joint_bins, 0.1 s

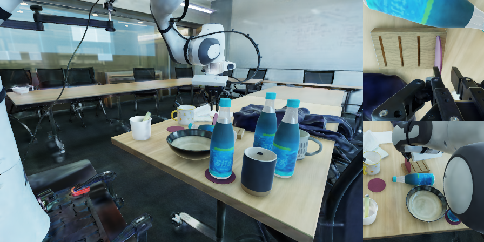R joints 12 39 1 -94 4 147 -17, 733 179 123, 23 11 -97, -42 91 0, 22. Camera 91 -380 325, 60 74 -30, 78 -62 0

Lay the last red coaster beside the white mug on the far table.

128 130 128 129 128 129 128 61
